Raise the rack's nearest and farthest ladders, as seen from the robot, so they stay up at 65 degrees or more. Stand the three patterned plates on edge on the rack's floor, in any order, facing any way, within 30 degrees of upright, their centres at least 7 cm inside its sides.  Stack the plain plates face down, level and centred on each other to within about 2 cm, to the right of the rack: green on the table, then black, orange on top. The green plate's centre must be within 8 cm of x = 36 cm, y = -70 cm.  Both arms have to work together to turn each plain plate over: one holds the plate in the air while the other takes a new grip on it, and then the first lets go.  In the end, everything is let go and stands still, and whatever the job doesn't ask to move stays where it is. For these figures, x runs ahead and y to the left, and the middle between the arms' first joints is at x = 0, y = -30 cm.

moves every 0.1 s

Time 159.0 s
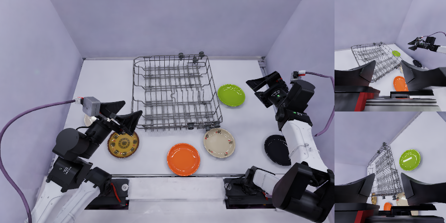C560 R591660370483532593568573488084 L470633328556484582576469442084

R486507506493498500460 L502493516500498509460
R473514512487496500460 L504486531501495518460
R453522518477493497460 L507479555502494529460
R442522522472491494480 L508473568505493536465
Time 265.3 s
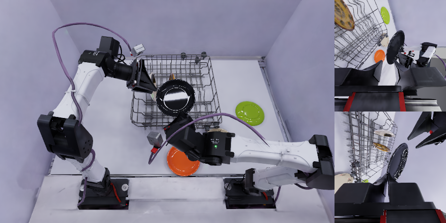C560 R511654332464545582471411536004 L488647353589545508545418465039

L525517499504505501500
L520514501504503501500
L514514503503502501500
L510513503
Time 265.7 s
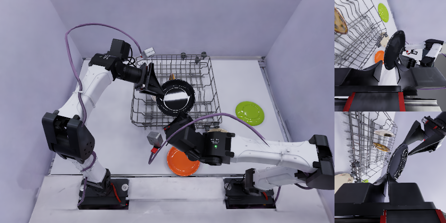C560 R511654332464545582471411536004 L494649352589546505543420459039

L505510503
L503510503
L501509502
L501508502
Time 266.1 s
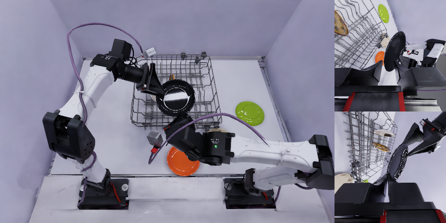C560 R511654332464545582471411536004 L495650353589546505543421457039

L501508501
L501508501
L501507501
L501504501
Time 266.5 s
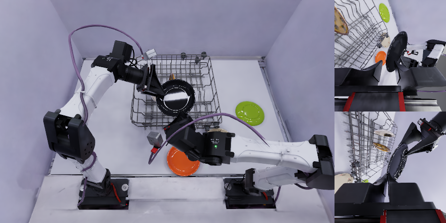C560 R511654332464545582471411536004 L495652353589546505544420459039

hold
hold
hold
hold
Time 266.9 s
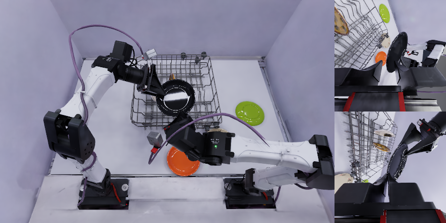C560 R511654332464545582471411536004 L496652353589546506544420459039

L500500499500500500460
L500500499500500500460
L500500499500500500476
L500499499500500500495
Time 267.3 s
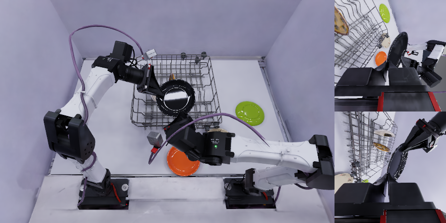C560 R511654332464545582471411536004 L496652353589546506544420459005

L500499499500500500495
L500499499500500500495
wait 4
R500500500500499500536
R500500500500499500536
R500500500500499500530
R499503500 L499498499
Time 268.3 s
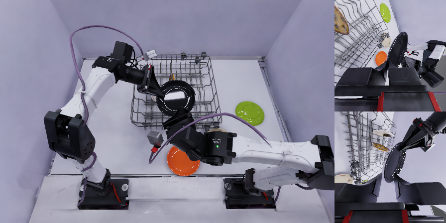C560 R511652332463544582473411536039 L496653353588547506545420460005

R499505500 L499497500
R499505500 L499497499
R499505500 L499497499
R502499485 L499497499
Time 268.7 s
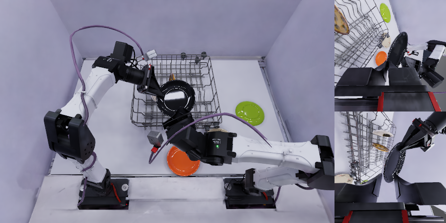C560 R511652332463544582472411535039 L496653353588547506545420460005

R504493469498500499500 L499497499
R511491475490504513500 L501499505513503499495
R521488492483511529500 L502501510525506499495
R529488520478515544500 L504501517544509499495
